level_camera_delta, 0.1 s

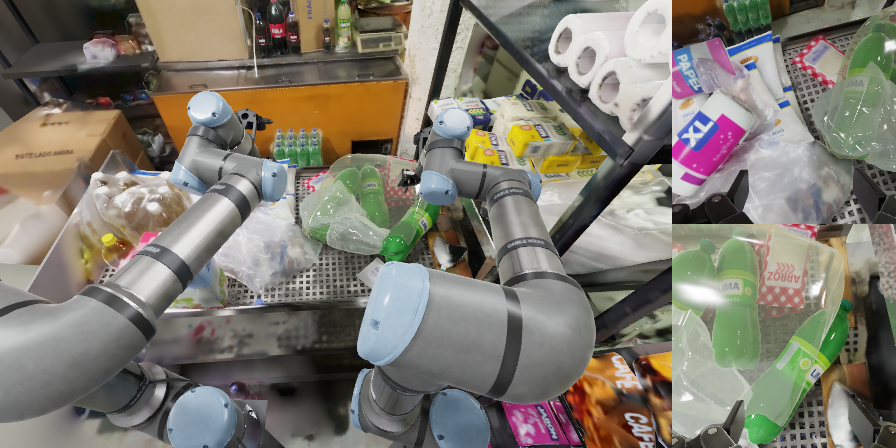R 238 667 701, 0 94 35, 100 0 -2, 88. L -226 607 707, 8 90 42, 98 1 -21, 87. Camera 940, -1 76 65, 100 2 0

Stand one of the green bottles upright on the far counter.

L532553560499508500500
